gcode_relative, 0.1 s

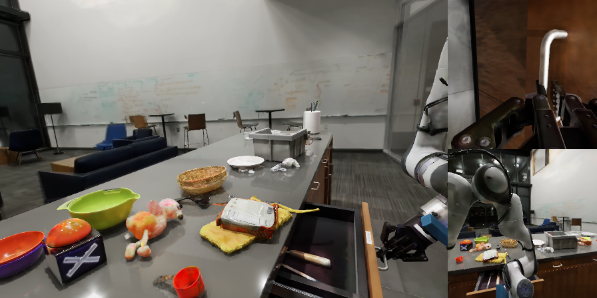R 345 -72 -100, 43 51 -75, 59 46 66, 10. Camera -17 562 377, 90 -37 -21, -39 -92 -6

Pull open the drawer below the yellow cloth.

G91 G1 X-4.2 Y-3.3 Z0.2 A-0.5 B0.4 C-0.1 S0.0
